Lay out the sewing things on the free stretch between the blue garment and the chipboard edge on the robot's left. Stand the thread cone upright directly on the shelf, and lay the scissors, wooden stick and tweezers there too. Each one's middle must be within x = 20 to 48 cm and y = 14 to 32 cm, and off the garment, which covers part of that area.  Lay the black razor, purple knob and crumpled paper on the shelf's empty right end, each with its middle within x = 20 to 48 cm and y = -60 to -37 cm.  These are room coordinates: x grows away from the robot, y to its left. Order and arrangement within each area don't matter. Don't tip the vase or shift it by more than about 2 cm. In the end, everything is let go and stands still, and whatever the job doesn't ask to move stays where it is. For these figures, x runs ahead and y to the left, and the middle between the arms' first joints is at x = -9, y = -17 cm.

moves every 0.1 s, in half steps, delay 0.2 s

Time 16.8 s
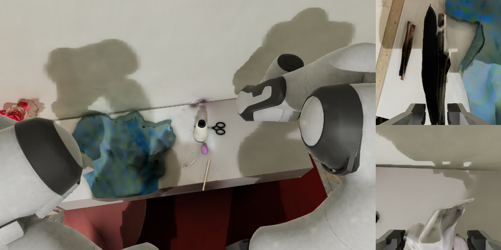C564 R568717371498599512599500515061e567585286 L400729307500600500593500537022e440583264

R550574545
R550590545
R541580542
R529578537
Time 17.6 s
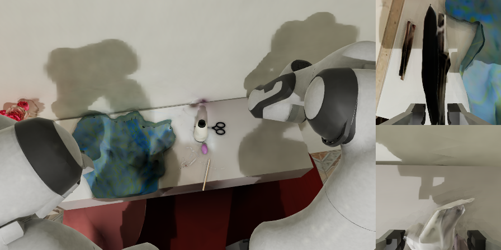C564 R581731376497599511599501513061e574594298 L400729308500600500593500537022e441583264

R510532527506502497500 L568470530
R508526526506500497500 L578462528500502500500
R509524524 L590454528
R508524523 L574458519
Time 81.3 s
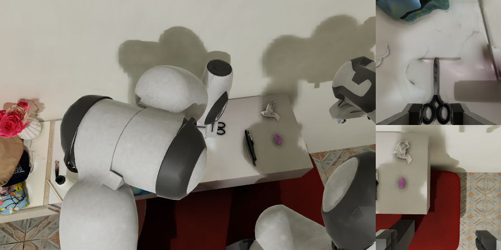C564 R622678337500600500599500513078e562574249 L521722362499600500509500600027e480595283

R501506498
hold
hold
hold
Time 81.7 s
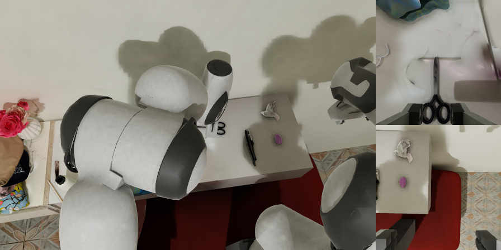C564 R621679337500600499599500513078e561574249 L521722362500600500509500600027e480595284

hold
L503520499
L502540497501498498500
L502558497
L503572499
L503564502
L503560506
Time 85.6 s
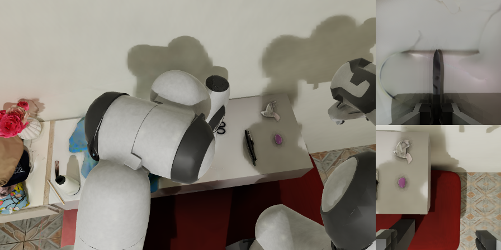C564 R622679337500600500599500513078e561574249 L522739362500600501509499600011e484605291

L494496490497498501495e499502502
L494496490497498501495e499502502
L494496490497500501495e499502502
L494476490497500501508e492480486
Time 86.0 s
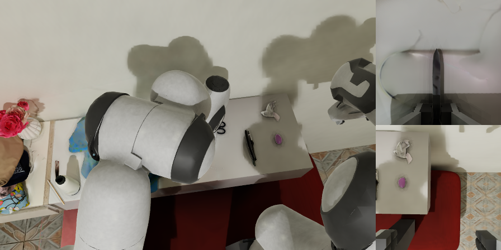C564 R622679337500600500599500513078e561574249 L522739362500600501508499600008e484605291

L494456490e489468475
L494436490
L494416490
L494420487
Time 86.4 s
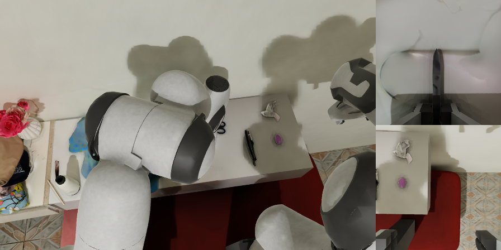C564 R622679337500600500599500513078e561574249 L522739362500600501508499600008e484604291

L494434483
L491452479
L492466474
L492472474
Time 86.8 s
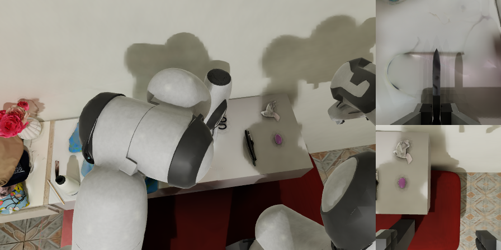C564 R622679337500600500599500513078e561574249 L522732364500600502508498600008e483602289

L492472474
L492472477
L495474484
L497482489
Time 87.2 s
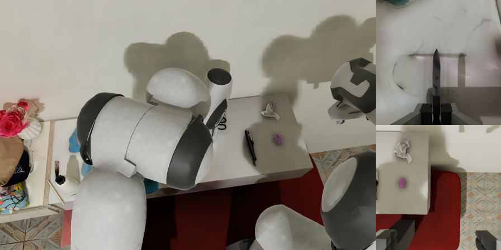C564 R622679337500600500599500513078e561574249 L522731362499600500508500600008e483600288

L498490496
hold
L498506503
L500508504
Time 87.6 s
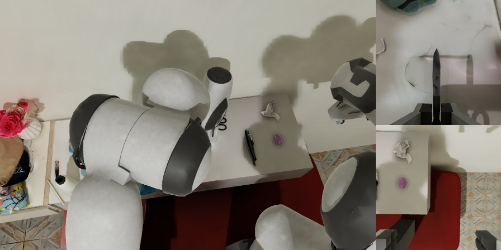C564 R622679337500600500599500513078e561574249 L521728360499600500508500600008e482598285

L502508505
L502506505
L504506505
L504506505
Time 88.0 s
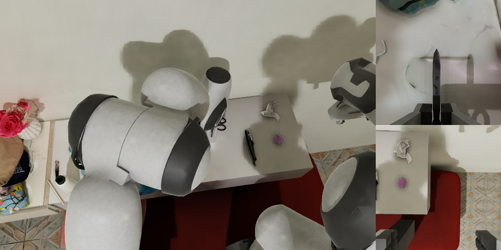C564 R622679337500600500599500513078e562574249 L521728360500600499508501600008e481597285

L504506505
L503506506
L503506506
L502504508
L502502505
L502500505
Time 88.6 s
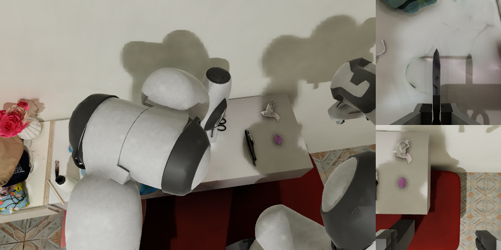C564 R622679337500600500599500513078e562574249 L521728360500600499508501600008e482598286

hold
hold
hold
hold
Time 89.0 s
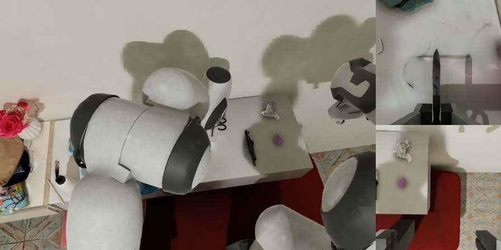C564 R622679337500600500599500513078e562574249 L522728361500600499508501600008e481598286

hold
L490470497
L482438495
L455430486500508500500
L430428474500516500500
L408436459499522502500
L419452456497518501500
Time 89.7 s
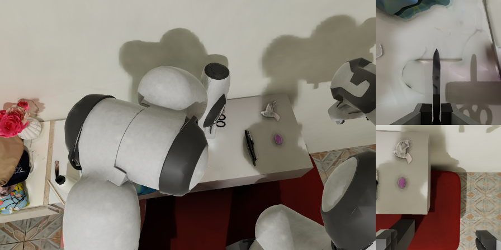C564 R622679337500600500599500513078e562574249 L519724363501600501510499599008e480596284

L418462451497518501500
L417468448497520501500
L411470447499522502500
L425472453500518500500
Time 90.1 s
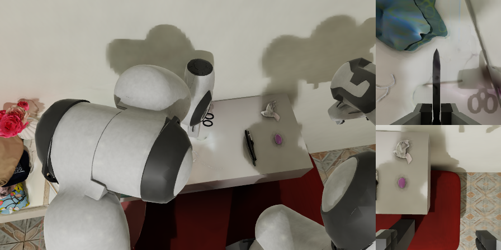C564 R622679337500600500599500513078e562574249 L506719360500600500521500598008e473590279

L423472454500518500500
L421470453501520498500
L412470452503522499500
L428474457503518499500
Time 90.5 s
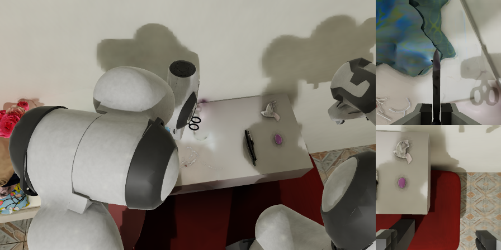C564 R622679337500600500599500513078e562574249 L495717357500600499529501596008e469587276

L424474455502518501500
L423474454502520501500
L414472453502522501500
L428474457503516499500
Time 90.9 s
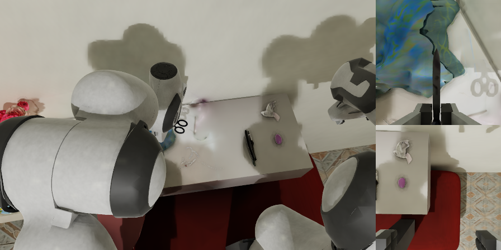C564 R622679337500600500599500513078e562574249 L482715354500600499539501592008e464584271

L424474457503516499500
L420474455503520499500
L412474452502522501500
L427478458502518501500
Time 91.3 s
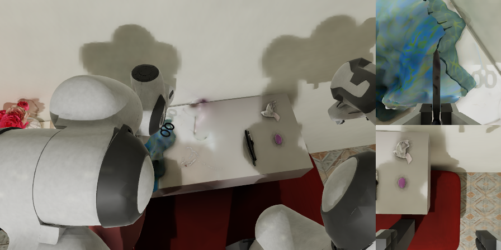C564 R622679337500600500599500513078e562574249 L471713350500600499548500588008e461582267

L425476457502518501500
L424476457500520500500
L416476454500522500500
L430478458500516500500
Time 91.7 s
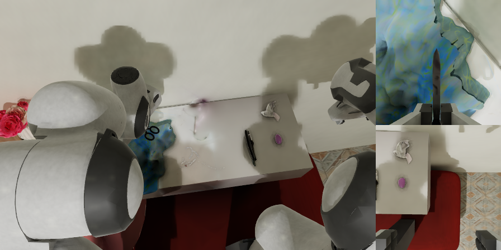C564 R622679337500600500599500513078e562574249 L459711348500600500556500583008e458580263

L429478455500516500500
L427476454500518500500
L419476452500522500500
L433478455498518499500
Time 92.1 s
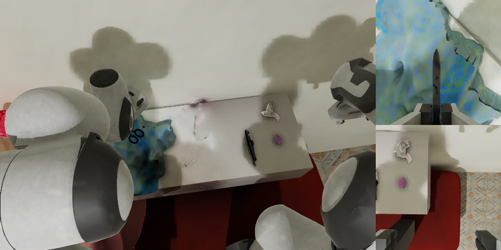C564 R622679337500600500599500513078e562574249 L448709345500600500563500578008e456579260

L432478454498518499500
L430478453498520499500
L424476452498522499500
L438478455498516499500
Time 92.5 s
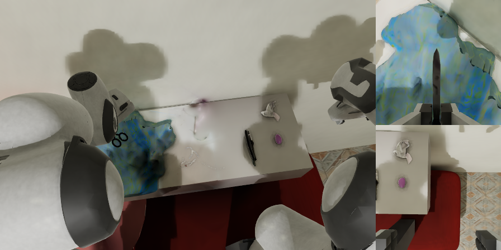C564 R622679337500600500599500513078e562574249 L436707342500600501570500571008e454578257

L436478454497516498500
L433478455497518498500
L425478453497522498500
L439480461497518498500
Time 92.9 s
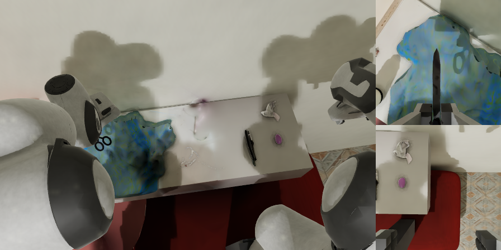C564 R622679337500600500599500513078e562574249 L423705338499600501577500564008e452577255

L437480462498518499500
L435480465498520499500
L424480464497522498500
L437482469497518498500
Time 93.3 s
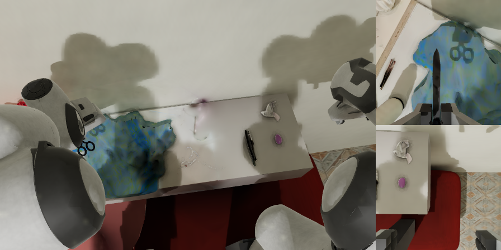C564 R622679337500600500599500513078e562574249 L412704334499600501582500557008e450577253

L437498469497520498500
L436514471498522496500
L430530469498524496500
L444532477497518498500
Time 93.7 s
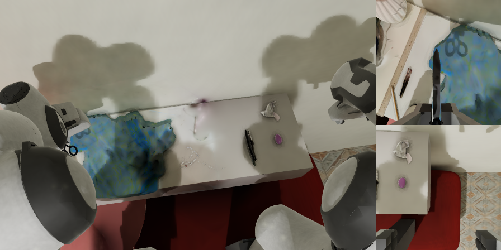C564 R622679337500600500599500513078e562574249 L401702331499600501587500549008e448577252

L458556485497512498500
L472576493498506499500
L477594496
L481582496
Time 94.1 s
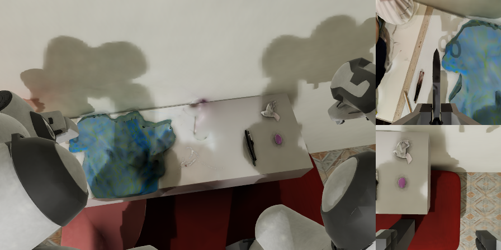C564 R622679337500600500599500513078e562574249 L392708327500600501591499541008e444579257

L487586499
L494586503
L497584505
L500580504
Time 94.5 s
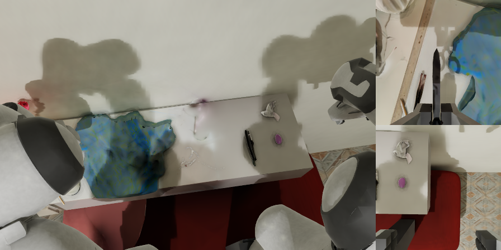C564 R622679337500600500599500513078e562574249 L390720326500600501592500540008e440584266

L498560503
L498548503
L498538503
L498534503
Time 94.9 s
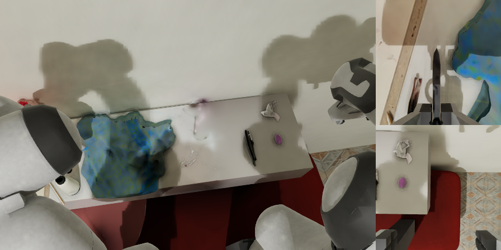C564 R622679337500600500599500513078e562574249 L390729326500600500592500540008e437588273

L499528502
L500526500
L500524500
L500522500
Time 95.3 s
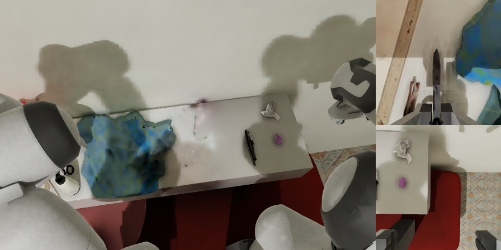C564 R622679337500600500599500513078e562574249 L390734326500600500592500540008e434591277

L501520503
L501518503
L501514503
L500512500
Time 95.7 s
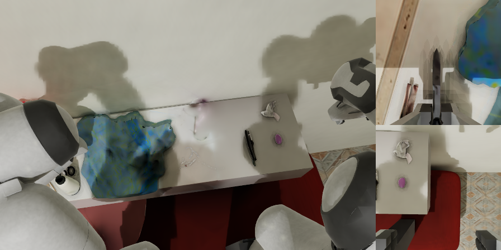C564 R622679337500600500599500513078e562574249 L390737326500600500592500540008e433593278

L500508500500500500514
L500506500500500500507
hold
hold
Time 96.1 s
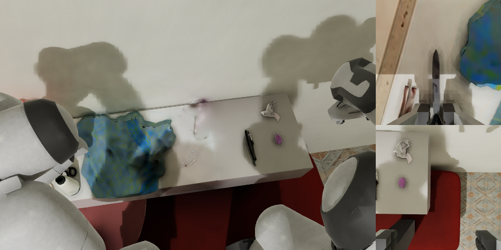C564 R622679337500600500599500513078e562574249 L390738326500600500592500540016e432594279

hold
hold
hold
hold
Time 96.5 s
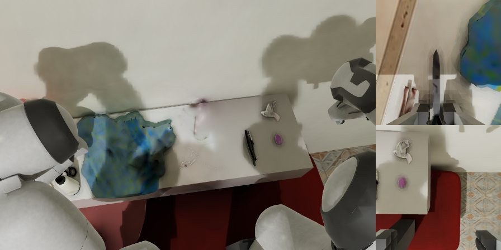C564 R622679337500600500599500513078e562574249 L390738326500600500592500540013e432594279

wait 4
L504468498
L505436496
L520392486500508500540
L535356471498518499540
L555334455498524499540
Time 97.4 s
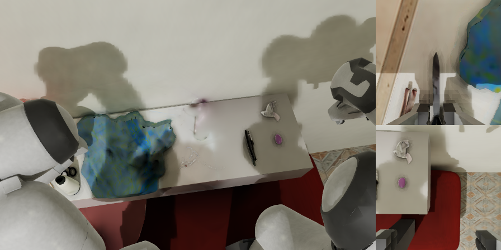C564 R622679337500600500599500513078e562574249 L389736327500600501592500540020e433593277

L553368454498518499528
L562368443498518499517
L569370436497520498505
L575360432496524500500
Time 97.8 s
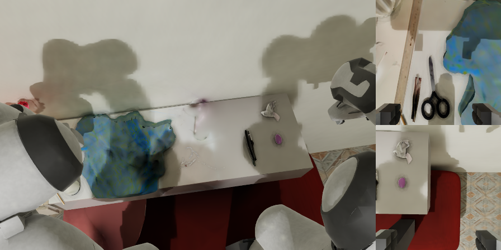C564 R622679337500600500599500513078e562574249 L392718326500600502596500530075e441583264

L573362436497524501500
L571370437498522499500
L554412446498512499500
L539450456498508499500
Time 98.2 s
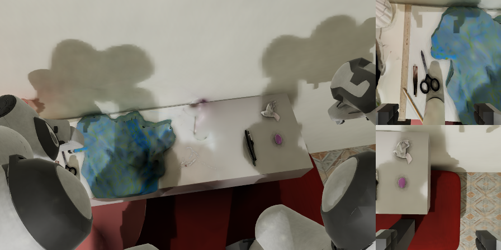C564 R622679337500600500599500513078e562574249 L400698321500600501599500516076e450575244

L527482465
L519498471496502500500
L514502476493502501500
L513502477495502502500
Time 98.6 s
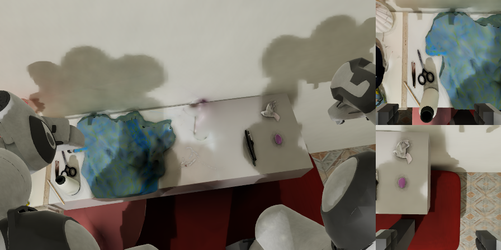C564 R622679337500600500599500513078e562574249 L404691318500600502599499514076e454574233

L512498484
L510496487
L507494492
L504494498
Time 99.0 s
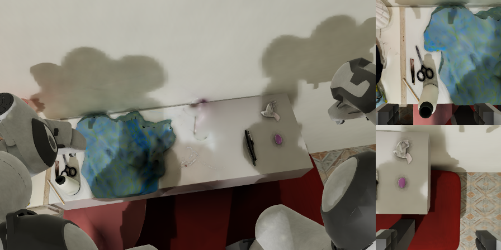C564 R622679337500600500599500513078e562574249 L405692316500600500599500512076e455574232

hold
hold
hold
L497504501
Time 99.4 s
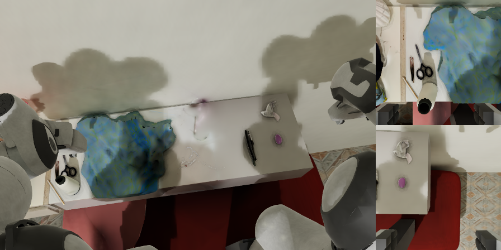C564 R622679337500600500599500513078e562574249 L405691315500600500599500513076e455574230

L497504501
L497504501
L497504501
L497504501
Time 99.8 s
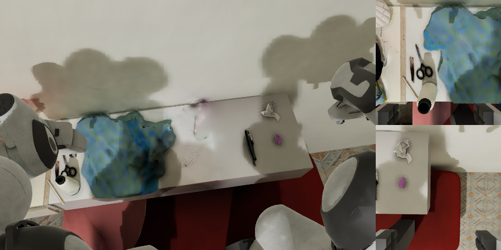C564 R622679337500600500599500513078e562574249 L405691315500600500599500513076e455574230

L497502501
L497502501
L499502502
L499502502
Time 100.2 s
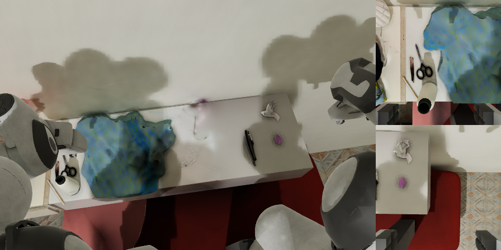C564 R622679337500600500599500513078e562574249 L405691315500600500599500513076e455574230

L499502502
hold
hold
hold
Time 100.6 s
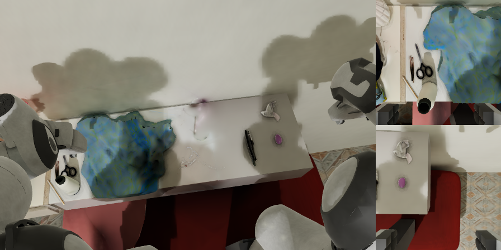C564 R622679337500600500599500513078e562574249 L406691315500600500599500513076e455574230

L498500503
L498500503
L498500503
L498500503
L498500503
L498500503
done
